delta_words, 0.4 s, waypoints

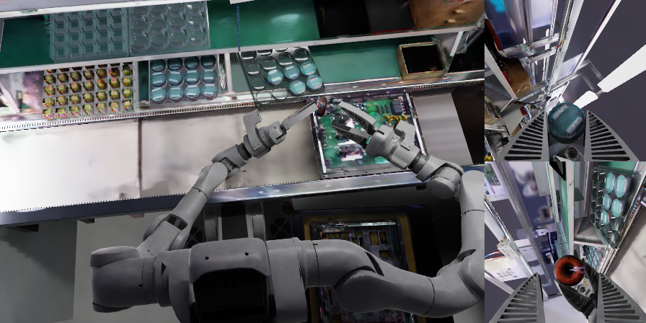R 274 1004 480, -77 12 62, -3 98 -22, 83. L 196 1017 518, 81 -44 39, -16 -81 -57, 56. Camera 1252, -2 95 32, 100 2 0

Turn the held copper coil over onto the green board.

R left 14 down 2 away 14 tipaway 0 close 1 L up 1 tipaway 0 close 7
